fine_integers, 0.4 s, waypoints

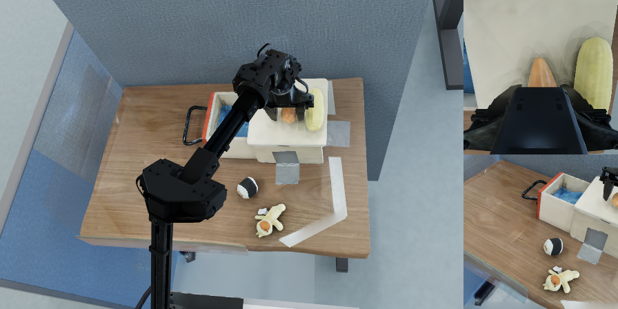R 412 -154 125, 7 -1 -100, 2 -100 1, 42. Camera 12 -251 767, 42 26 -87, 15 -97 -21
41233,-15438,12506,31335,353,1033,4220

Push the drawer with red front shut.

41104,-15446,15341,31311,366,1005,4180
